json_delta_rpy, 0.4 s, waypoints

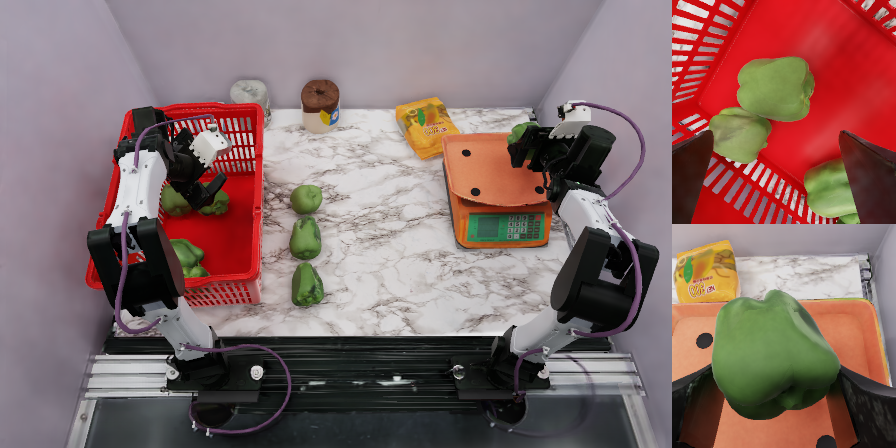R 472 -407 203, 95 8 -30, 6 -100 -6, 75. L 401 365 157, 47 -29 -84, -75 -64 -20, 102. Camera -159 45 959, 49 0 -87, 0 -100 0

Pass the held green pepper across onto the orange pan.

{"right": {"position": {"x": 32.2, "y": -35.9, "z": -52.9}, "rotation": {"roll": -3.5, "pitch": -2.9, "yaw": -7.2}, "grip": 0.35}, "left": {"position": {"x": -0.3, "y": 7.7, "z": -36.1}, "rotation": {"roll": -1.0, "pitch": 3.5, "yaw": 4.0}}}
